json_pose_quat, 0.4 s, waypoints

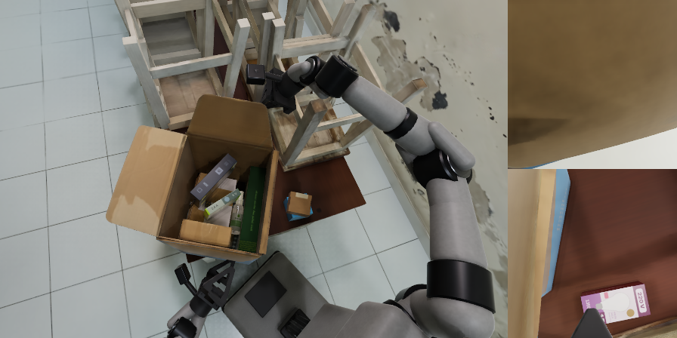R 597 -247 488, 33 37 -87, 75 -66 0, 0. L 356 77 331, 14 -96 26, -19 23 95, 89. Base. Camera 345 99 1068, 22 -32 -92, -68 -72 9
{"right": {"position": [0.597, -0.247, 0.488], "rotation": [0.104, -0.881, -0.400, -0.233], "gripper": 0.000}, "left": {"position": [0.356, 0.077, 0.331], "rotation": [0.783, 0.610, -0.005, 0.120], "gripper": 0.089}, "base": [0.000, 0.000, 0.000]}

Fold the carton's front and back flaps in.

{"right": {"position": [0.593, -0.243, 0.489], "rotation": [0.107, -0.883, -0.396, -0.230]}, "left": {"position": [0.355, 0.081, 0.334], "rotation": [0.782, 0.611, -0.009, 0.126]}}
